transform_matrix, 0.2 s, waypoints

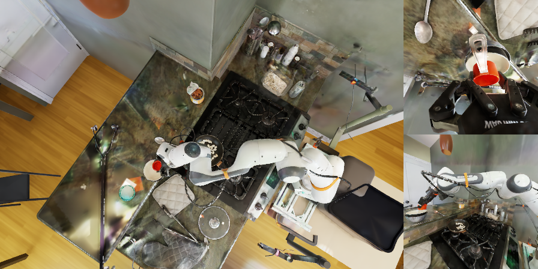R 781 410 288, 43 40 -81, -72 70 -4, 54. Camera 520 386 1540, 12 -19 -97, -85 -53 0
matrix: -0.553 -0.715 0.428 0.781 -0.596 0.698 0.397 0.410 -0.583 -0.035 -0.812 0.288; gripper: 0.054

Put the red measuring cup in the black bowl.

matrix: -0.588 -0.663 0.463 0.789 -0.578 0.745 0.333 0.434 -0.565 -0.072 -0.822 0.261; gripper: 0.014
